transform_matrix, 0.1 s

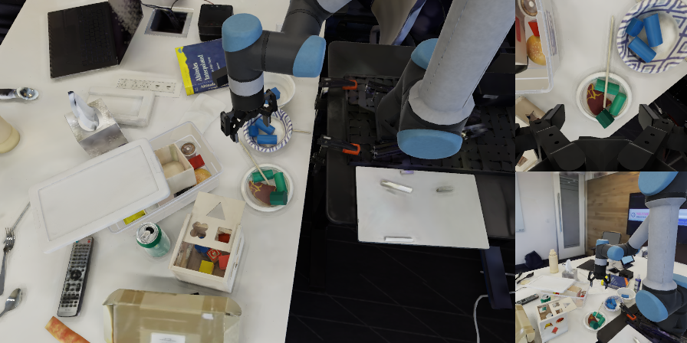R 402 86 207, -6 12 -99, -80 -60 -2, 85. Camera 353 583 964, 3 -45 -89, -100 -7 0
matrix: 0.595 -0.801 -0.060 0.402 -0.793 -0.598 0.119 0.086 -0.132 -0.023 -0.991 0.207; gripper: 0.085

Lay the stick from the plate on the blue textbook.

matrix: 0.532 -0.841 -0.101 0.365 -0.825 -0.541 0.161 0.128 -0.190 -0.002 -0.982 0.130
